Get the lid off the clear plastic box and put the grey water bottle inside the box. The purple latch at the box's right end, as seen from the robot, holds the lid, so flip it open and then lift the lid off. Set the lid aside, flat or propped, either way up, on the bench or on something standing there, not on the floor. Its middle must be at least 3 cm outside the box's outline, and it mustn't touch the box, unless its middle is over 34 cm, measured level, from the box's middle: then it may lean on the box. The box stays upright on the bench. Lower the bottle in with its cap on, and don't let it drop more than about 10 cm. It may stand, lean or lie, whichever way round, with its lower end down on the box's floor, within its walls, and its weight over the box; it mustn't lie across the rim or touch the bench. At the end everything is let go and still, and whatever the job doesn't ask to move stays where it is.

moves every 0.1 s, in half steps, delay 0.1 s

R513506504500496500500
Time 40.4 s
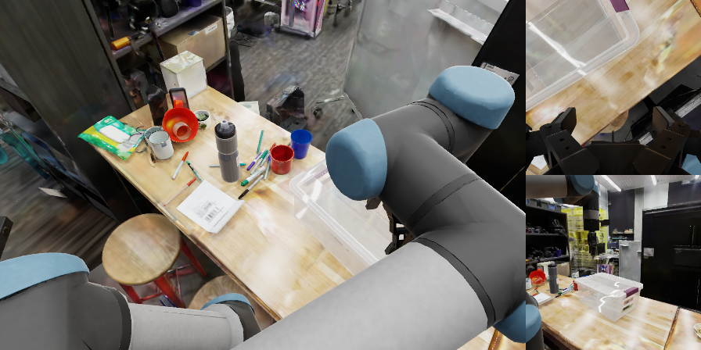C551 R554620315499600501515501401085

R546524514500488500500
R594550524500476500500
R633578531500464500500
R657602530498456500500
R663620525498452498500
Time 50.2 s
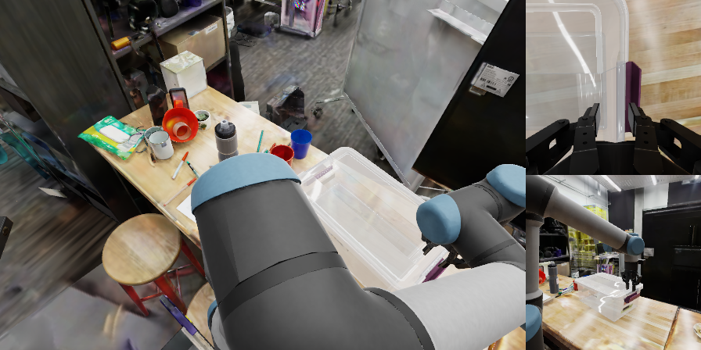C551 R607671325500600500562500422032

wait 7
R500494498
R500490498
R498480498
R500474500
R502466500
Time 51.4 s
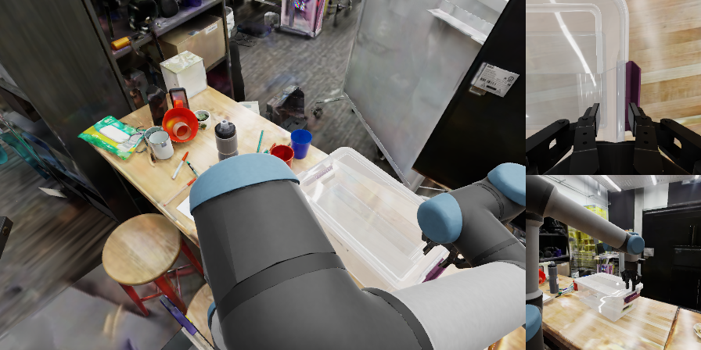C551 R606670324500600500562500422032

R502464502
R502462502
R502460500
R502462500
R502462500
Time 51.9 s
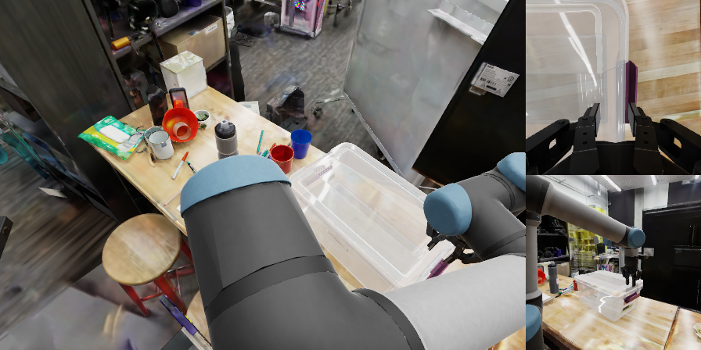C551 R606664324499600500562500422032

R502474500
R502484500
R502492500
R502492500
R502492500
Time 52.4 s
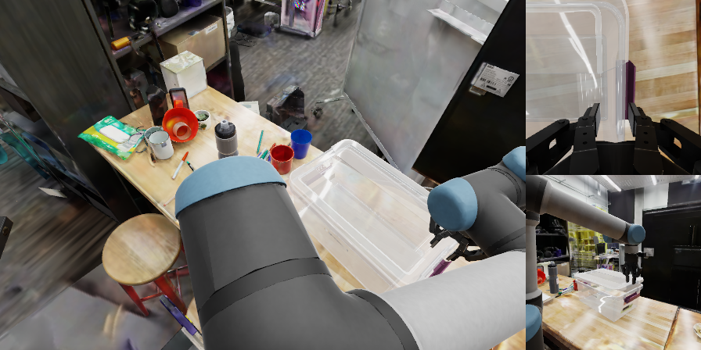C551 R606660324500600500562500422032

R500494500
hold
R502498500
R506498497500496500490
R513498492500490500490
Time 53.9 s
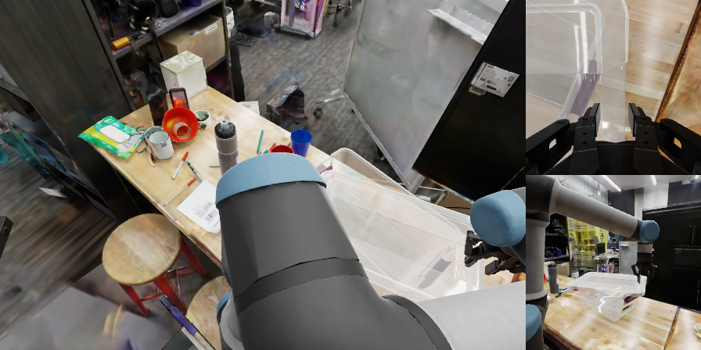C551 R621658314500600500590500456032

R550502453500454500490
R550502451500454500490
R548502451500452500490
R546504450500454502490
R544504450500456502490
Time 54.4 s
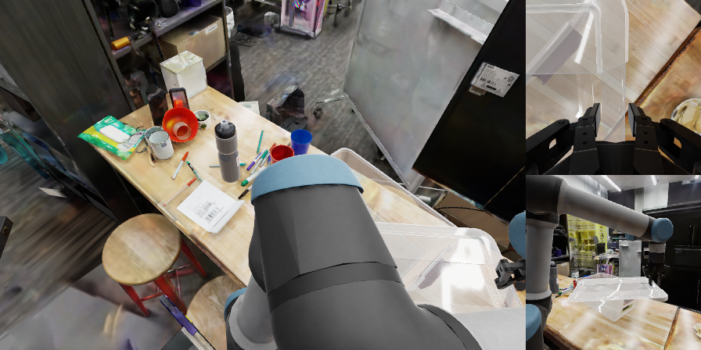C551 R633657302500600500600500495032

R542504450500458502490
R540504452500460500490
R537504455500462500490
R531504460500466500490
R527504462498470502490
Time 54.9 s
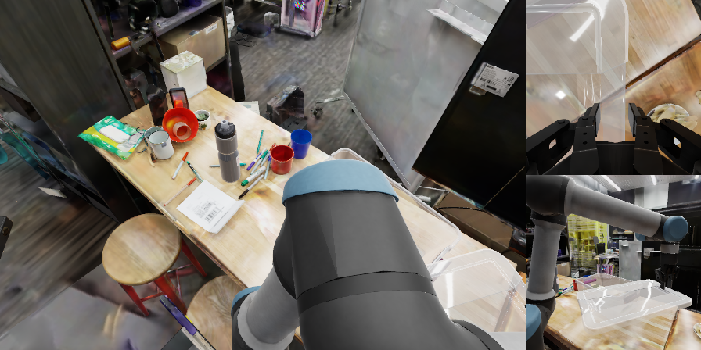C551 R642657291501600500596499527032

R522506467498474502490
R519506473500478502490
R514506480500484500490
R508506487500492500490
R503506494
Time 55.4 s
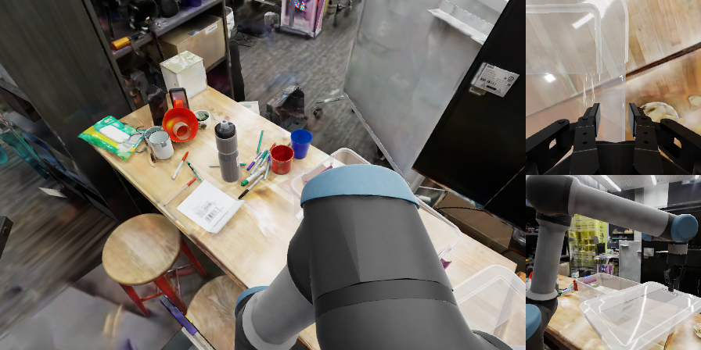C551 R647657285500600500590500544032

R502506498
R500506500
R500506500
R500504500
hold
R504524499
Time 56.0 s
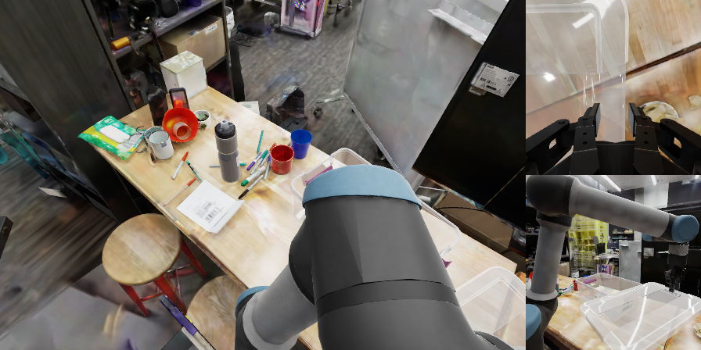C551 R647657285500600500590500544032

R512578500
R516646500
R510696501
R496706501
R484682500
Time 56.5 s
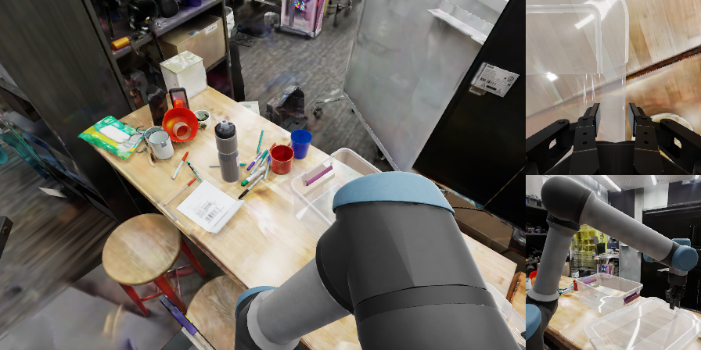C551 R649684285500600500590500544032

R482624500
R488558500
R496514501
hold
hold
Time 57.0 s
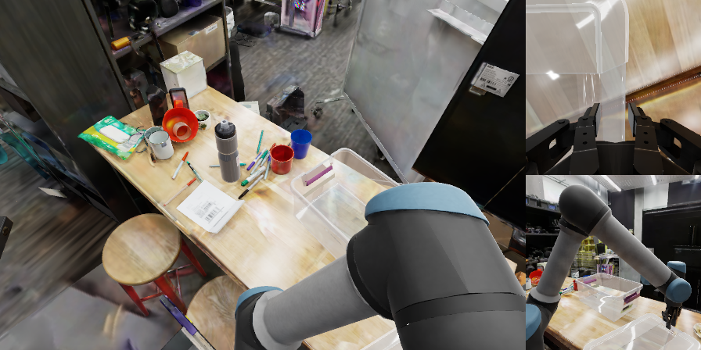C551 R647704285500600500590500544032

hold
R498504500
R498510500
R500514500
R500514500
R500508500500500500514
R498504500500500500513
R498502500500500500513
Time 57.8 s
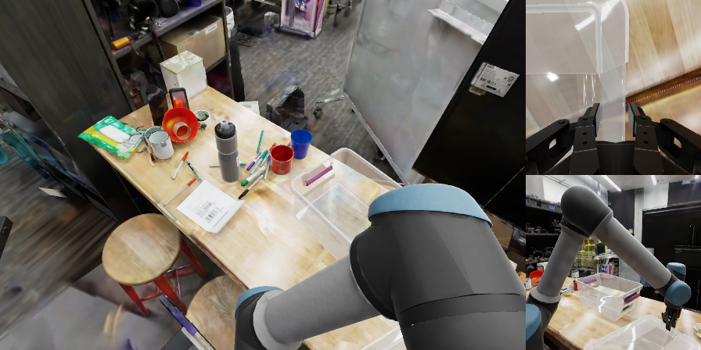C551 R647706285500600500590500544035

R500500500500500500506
R500492500
R500482500
R500476500500500500511
R502472500500500500511
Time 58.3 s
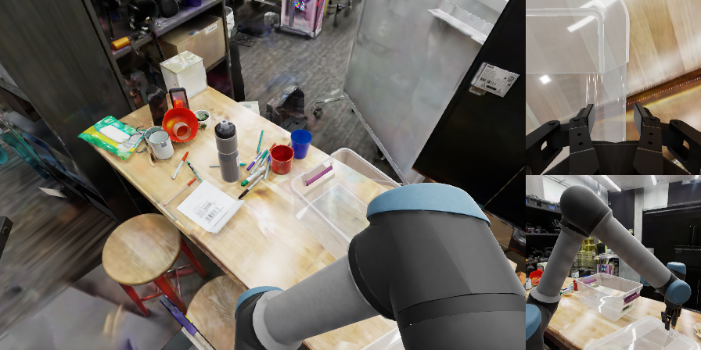C551 R647705285500600500590500544045

R502470500500500500525
R502468500500500498515
R502468500500500498527
R504468499500500498515
R502478502500500500512
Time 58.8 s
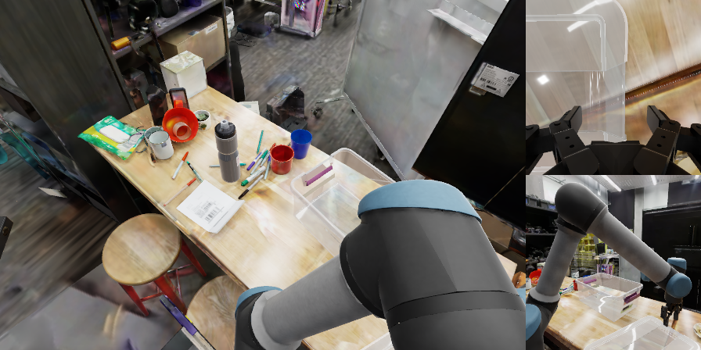C551 R646699285500600500590500544079

R502486502
R502494500
R502494500
R502494500
R502496500
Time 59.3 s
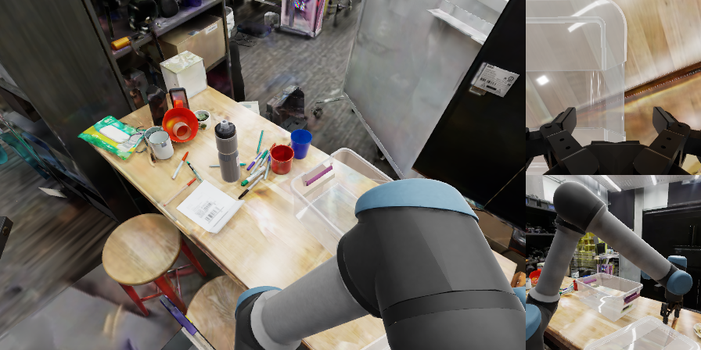C551 R647698285499600500590501544085

hold
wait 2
R494482513500498500500
R473438544500490500500
R443378586500482500500
R404328617500474500500
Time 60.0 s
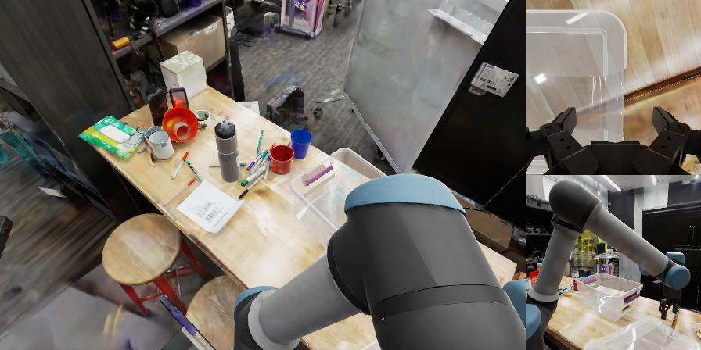C551 R644691289499600500588501547085

R369300628500470498500
R342298619500470498500
R333318598500472500500
R352356570500476500500
R396408542500484500500
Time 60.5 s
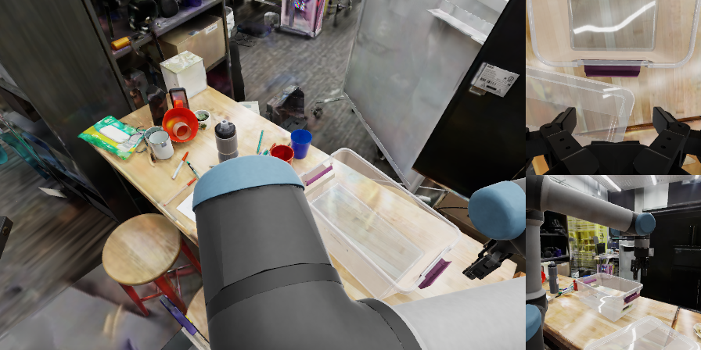C551 R613649314500600500576500565085

R452460518500492500500
R489492506
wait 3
R497500510500498500500
R490498536500492500500
R480496575500482500500
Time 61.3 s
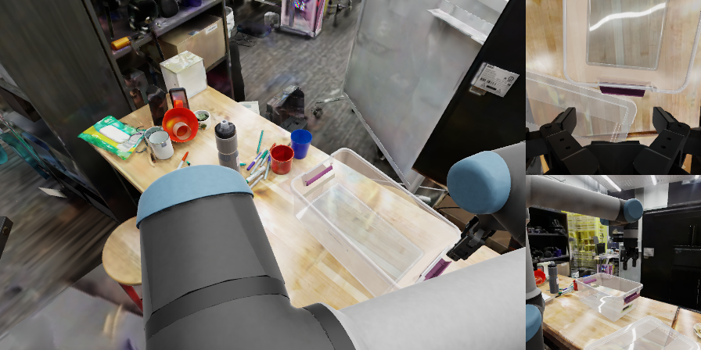C551 R603640318500600500572500569085

R463494618500472500500
R443494653500462500500
R417494682500454500500
R387496702500448502500
R353498717500444502500
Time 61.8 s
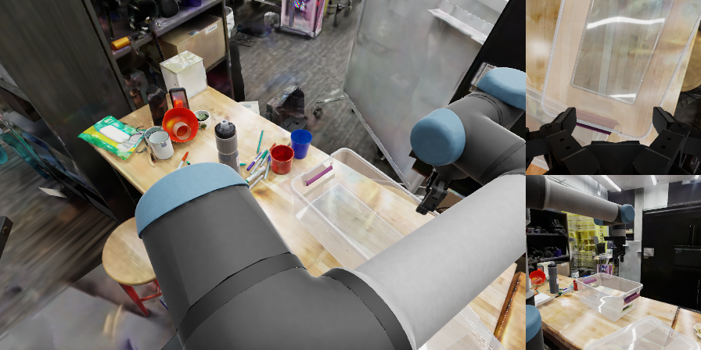C551 R591638350500600500550500586085

R318500717500442500500
R285504711500440500500
R257508697498438500500
R338508620498460500500
R326510603500462500500
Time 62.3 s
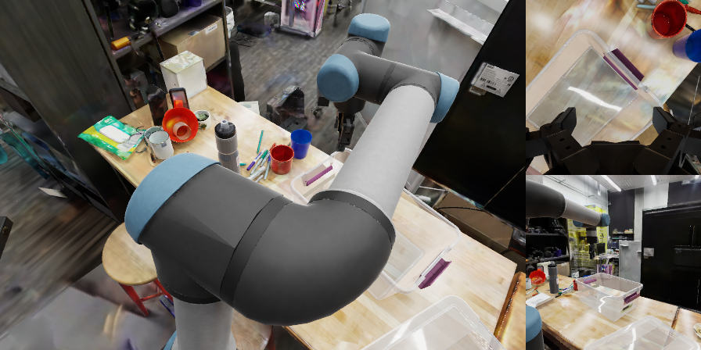C551 R551638394500600500511500599085

R297512595500460500500
R220516615500446500500
R232518583498450500500
R257518556498456500500
R295518535498464500500
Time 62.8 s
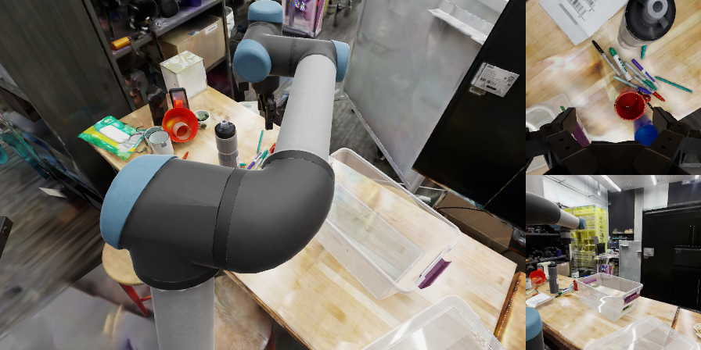C551 R496641418500600500472500596085

R343516518500474500500
R402512509500484500500
R456506502500492500500
R490504501
R500504500
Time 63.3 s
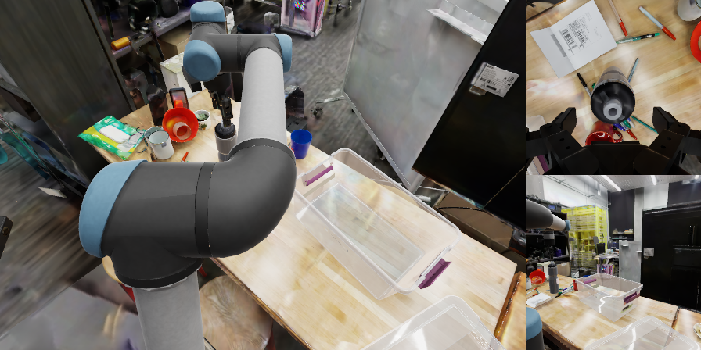C551 R469643421500600500457500590085

R500504500
R500504500
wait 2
R502512500
R502522500
R504530499
R504532499
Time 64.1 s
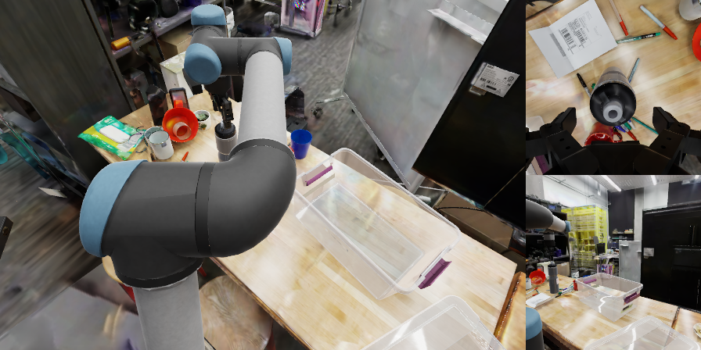C551 R469645421500600500457500590085

R506532499
R504532499
R504530499
R502532500
R502532500
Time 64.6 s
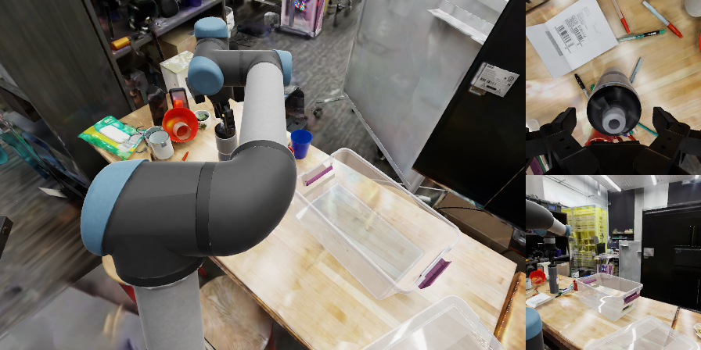C551 R470652421500600500457500590085

R502532500
R502530500
R502530500
R502526500
R502520500
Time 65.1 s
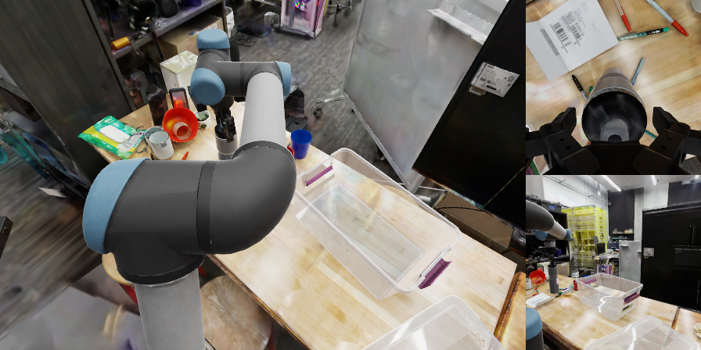C551 R470658421500600500457500590085

R502512500
R502506500
R502502500500500500460
R502502500500500500460
R502502500500500500460
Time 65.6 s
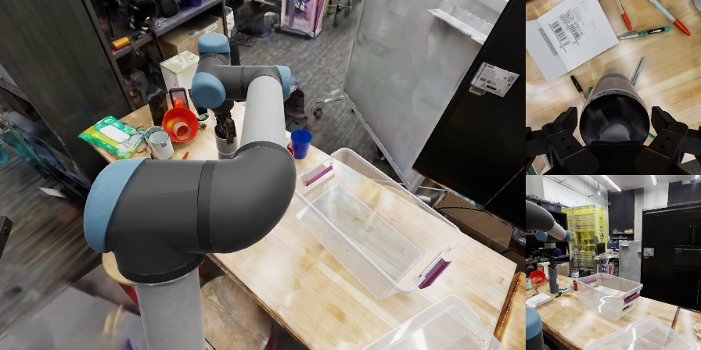C551 R470660421500600500457500590074

R500500500500500500460
R500500500500500500460
R500500500500500500460
R500494500
R500488500
R500478500
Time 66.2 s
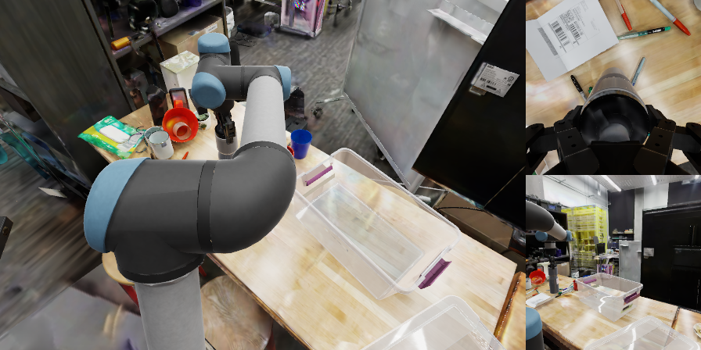C551 R470660421500600500457500590067

R500472500
R500468500
R500464500
R500462502
R500460502
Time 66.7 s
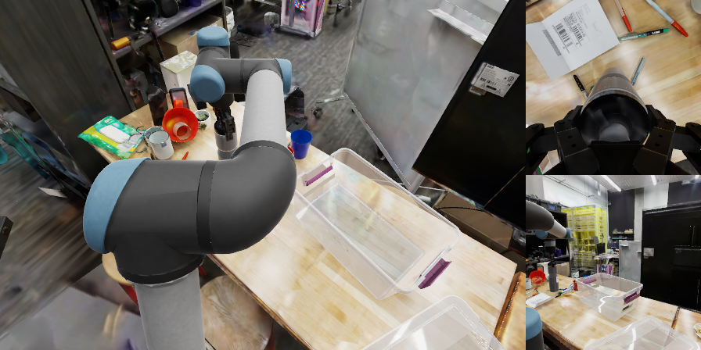C551 R470656421500600499457501590066

R500460500
R500460500
R500470500
R500480500
R500488500
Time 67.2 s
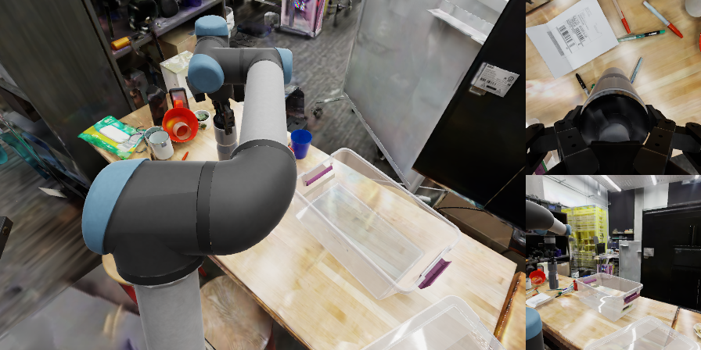C551 R470650421500600499457501590066

R500488500
R500490500
R500490500
R500492500
R500494500
hold
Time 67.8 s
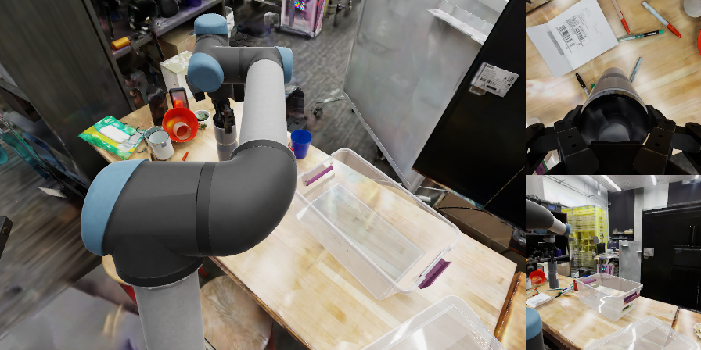C551 R470649421500600500457500590066

hold
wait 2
R524484497500504500490
R587446489500516500490
R669394468500530500490
R736350437500542500490
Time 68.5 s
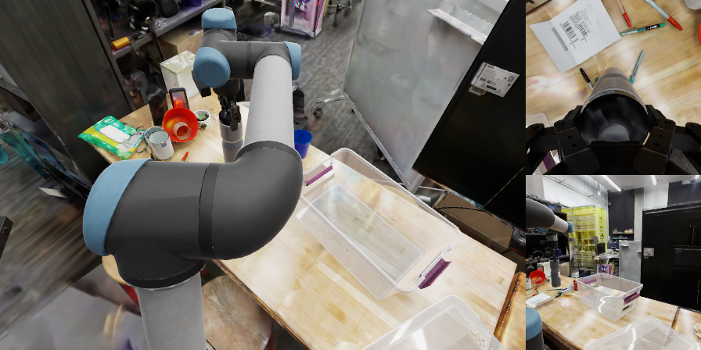C551 R475646420500600500460500591066

R665394448500530500490
R670386426500532500490
R676376396500538500490
R656390409500532500490
R623408405500530500490
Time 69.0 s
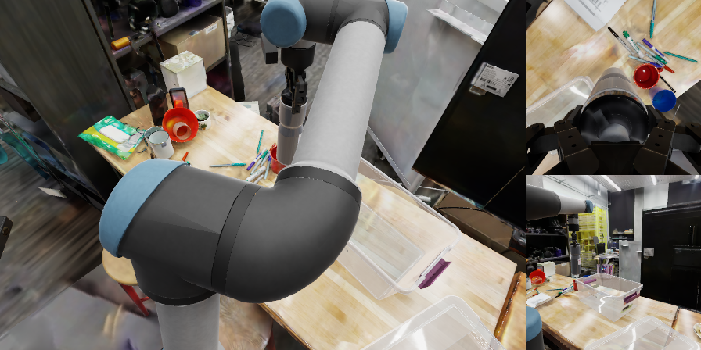C551 R523614402500600500490500600066

R601420408500526500490
R601420404500526500490
R543464456500512500490
R509494491
hold
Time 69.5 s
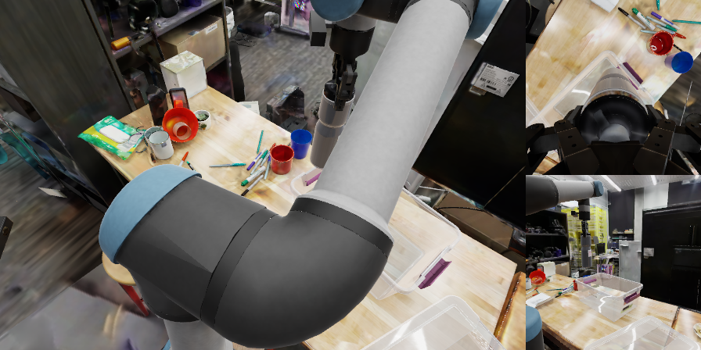C551 R541599386500600500506500600066

hold
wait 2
R508516503
R531550504500504500490
R559596500500510500490
R584640491500516500490
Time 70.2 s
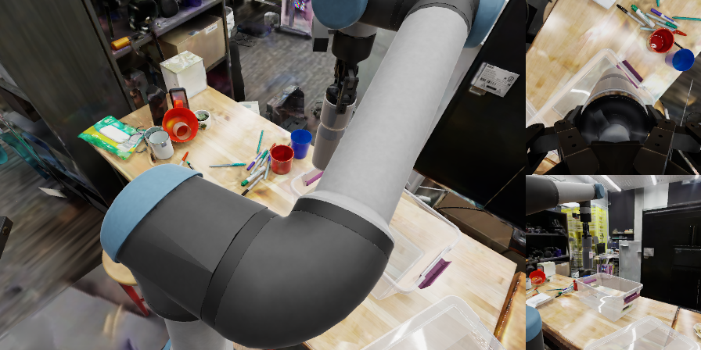C551 R544604386500600500508500600066

R594670478500518500490
R594686462500520500490
R580686447500520500490
R563666439500518502490
R543632442500514502490
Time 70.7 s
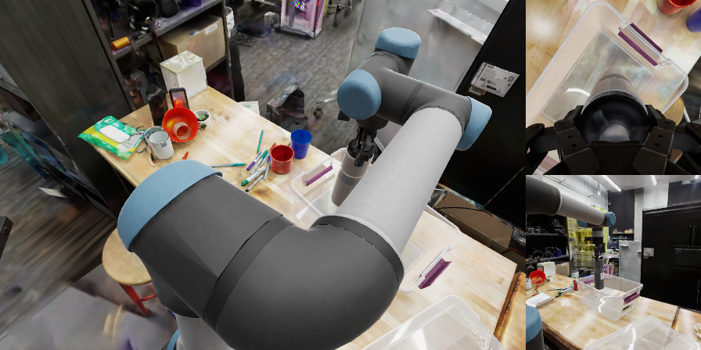C551 R564643379500600500522500598066

R525584458500510500490
R510538481
R503510494
hold
hold
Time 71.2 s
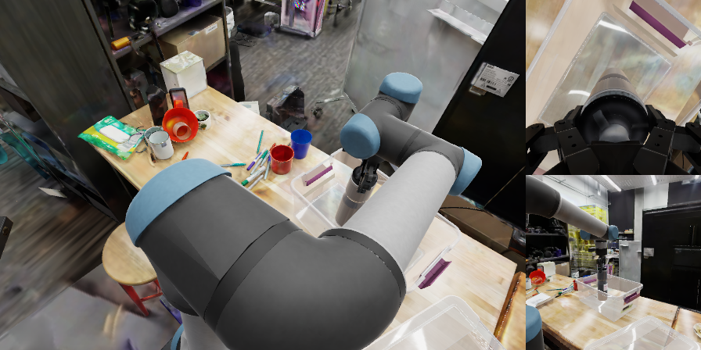C551 R568657373500600500528500596066

hold
R500506500
R500510500
R500508500500500500519
R500506500498500502519
R500504500498500502519
R500504500498500500511
R500492500
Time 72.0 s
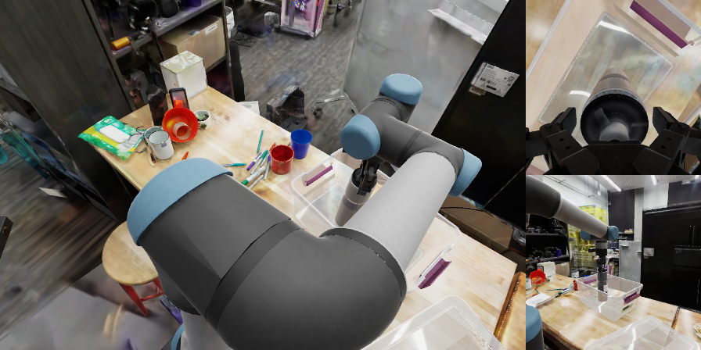C551 R568658373500600500528500596085

R500482500
R500470500
R500468500
R500466500
R500468500
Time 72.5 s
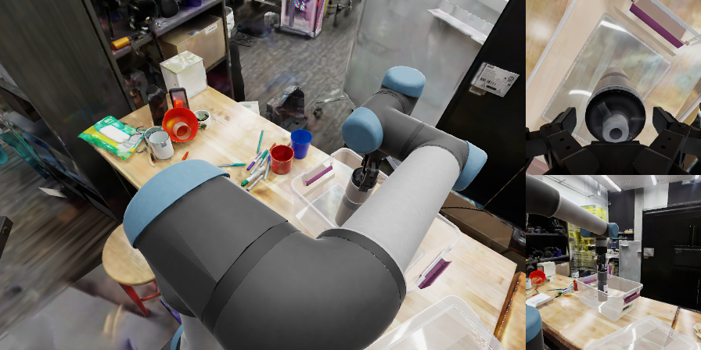C551 R568653373500600499528501596085

R500466500
R500466502
R500464502
R500466500
R500464500
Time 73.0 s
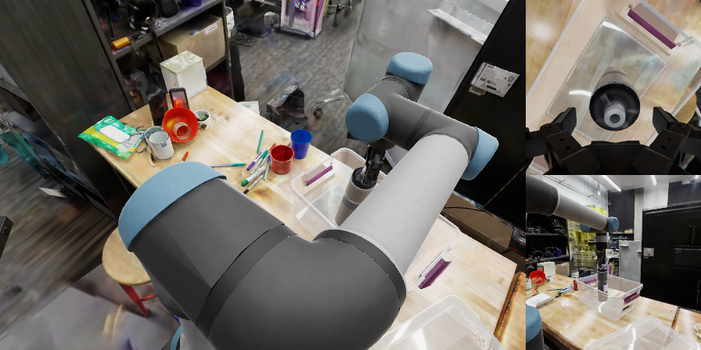C551 R568646373500600499528501596085

R500466500
R500466502
R500466500
R500476500
R500488500
